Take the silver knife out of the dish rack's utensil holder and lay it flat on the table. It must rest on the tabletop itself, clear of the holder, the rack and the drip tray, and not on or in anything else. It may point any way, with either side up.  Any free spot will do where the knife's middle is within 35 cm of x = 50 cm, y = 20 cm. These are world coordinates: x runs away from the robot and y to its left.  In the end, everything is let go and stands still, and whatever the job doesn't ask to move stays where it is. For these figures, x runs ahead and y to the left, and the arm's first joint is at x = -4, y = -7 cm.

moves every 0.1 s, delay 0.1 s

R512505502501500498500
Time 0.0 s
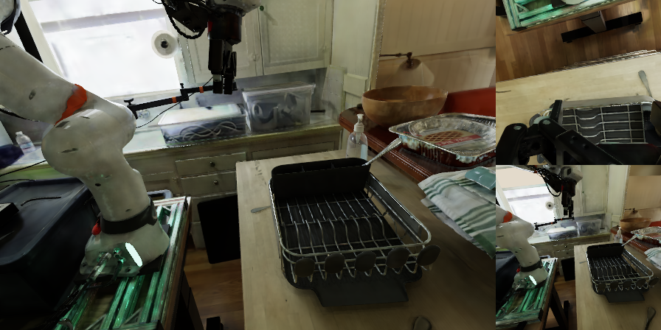C526 R482527395484597481512521597085e379461375

R524509503502499496500
R547518506505499492500
R565526507507498490500
R577531507508498489500
R582533506508498489500
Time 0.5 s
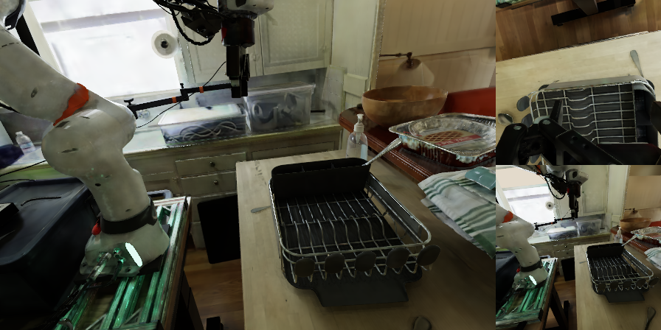C526 R494532398493599486512515598085e384459375

R583533506508498489500
R584532506508497488500
R584530507508497488500
R585528507508497488500
R587527508508497488500
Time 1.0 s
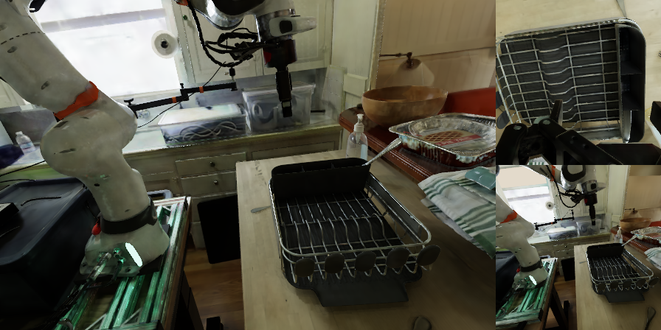C526 R523545402510599496512502599084e402454377

R588527509508497488500
R589528509509497488500
R590529510509496488500
R591529510509496488500
R592529510509497488500
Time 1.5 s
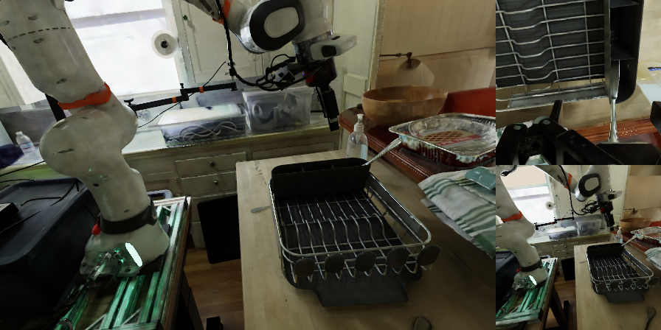C526 R552556406526596507508491599084e425454378

R581526509508497489500
R571522508507497491500
R553515506505498493500
R540508504504498495500
R526501503503499497500
